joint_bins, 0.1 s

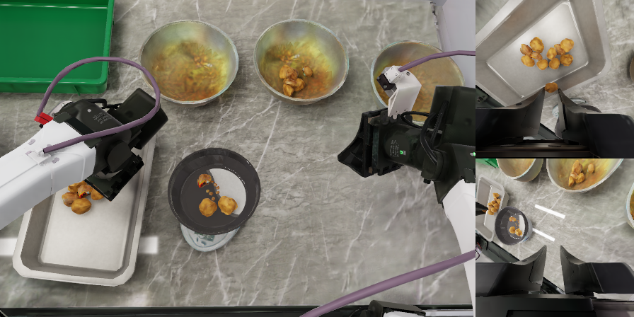R joints -8 71 55 -40 -33 -14, 293 -260 161, 54 48 -69, 38 -87 -31, 29. L joints -38 98 73 -65 -21 -90, 263 140 87, 22 29 -93, 80 -61 0, 27. Camera 3 -10 848, 37 -8 -93, -2 -100 8

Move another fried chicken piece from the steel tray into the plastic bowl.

128 128 128 128 128 128 93 120 134 144 128 131 150 79
